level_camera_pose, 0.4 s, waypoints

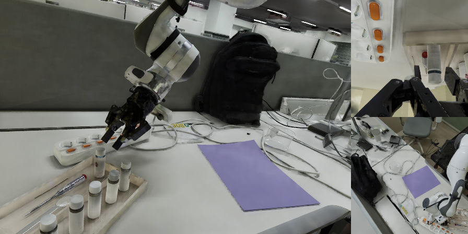R -120 282 482, -42 71 -56, 82 3 -57, 41. Camera 366, 6 36 93, 98 -18 0
R470571370458571444582503443041

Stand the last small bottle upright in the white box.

R476551374460572443583501444040
